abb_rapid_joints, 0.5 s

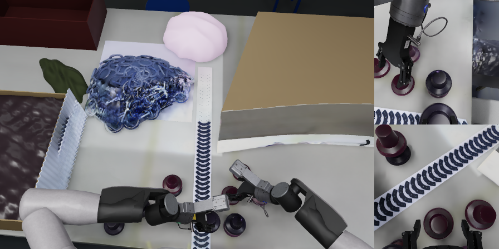R joints 46 68 -67 -111 55 42 16, 414 -158 104, 33 46 -82, 81 -58 0, 69. L joints -78 40 100 -125 -80 45 9, 282 -62 149, 10 -57 -82, -98 -18 0, 40. Camera 50 19 1222, 49 1 -87, 6 -100 2
T_ROB_R: MoveAbsJ [46.2,67.8,-67.1,-111.2,55.3,42.3,15.6], vmax, fine, tool0;
T_ROB_R: g_MoveTo 69.3;
T_ROB_L: MoveAbsJ [-78.1,39.9,100.1,-124.8,-80.3,44.7,9.1], vmax, fine, tool0;
T_ROB_L: g_MoveTo 40.2;

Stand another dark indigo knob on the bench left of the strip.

T_ROB_R: MoveAbsJ [44.8,59.3,-63.2,-112.2,55.6,49.7,11.0], vmax, fine, tool0;
T_ROB_R: g_MoveTo 69.5;
T_ROB_L: MoveAbsJ [-78.2,48.3,104.4,-127.6,-72.2,41.1,2.9], vmax, fine, tool0;
T_ROB_L: g_MoveTo 19.6;
